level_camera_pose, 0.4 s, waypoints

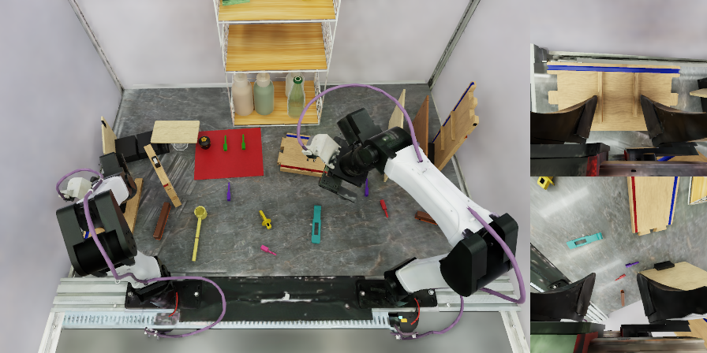R 187 790 441, -28 92 28, 36 -17 92, 84. L -481 923 414, -72 69 0, -3 -3 100, 84. Camera 955, -2 87 50, 100 3 0
R547697360472592528536483592084 L380731354428569500497497600084

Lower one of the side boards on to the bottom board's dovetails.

R547697360471592528536483592084 L380732353429570500499500600084
